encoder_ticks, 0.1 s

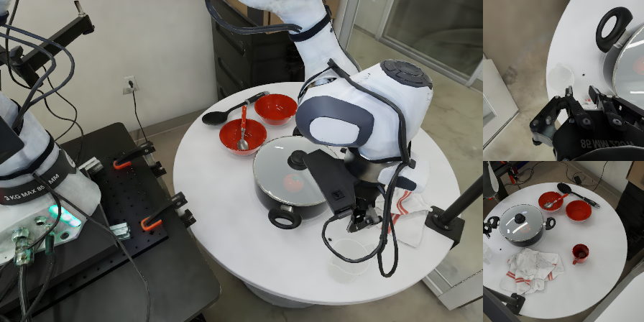R joints -6 45 -27 -113 29 151 -30, 487 -348 154, -4 -7 -100, 37 92 -8, 40. Camera 141 -474 690, 36 56 -75, 82 -56 -3
1980,2562,1741,767,2383,3769,1711,40

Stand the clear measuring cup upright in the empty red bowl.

1939,2630,1780,802,2405,3815,1685,39
